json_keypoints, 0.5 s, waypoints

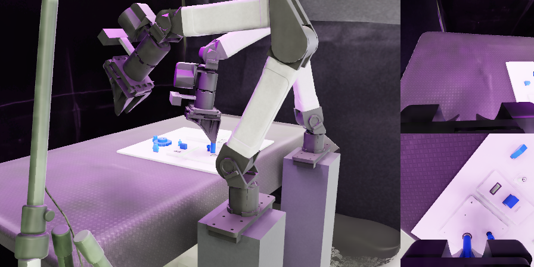R 240 -40 68, 10 9 -99, 65 -76 -1, 13. L 311 266 199, 75 -1 -67, 0 -100 1, 28. Camera -328 951 382, 51 -82 -25, -85 -53 0
{"right": {"points": [228.0, -50.5, 186.9, 228.9, -27.1, 68.1, 250.5, -52.2, 67.9]}, "left": {"points": [221.7, 267.3, 279.2, 311.2, 242.1, 199.6, 311.3, 290.0, 199.0]}}

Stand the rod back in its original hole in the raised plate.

{"right": {"points": [232.4, -104.2, 229.0, 256.5, -78.3, 113.9, 267.0, -95.3, 114.0]}, "left": {"points": [221.8, 267.2, 279.2, 311.2, 242.3, 199.6, 311.3, 289.6, 198.9]}}
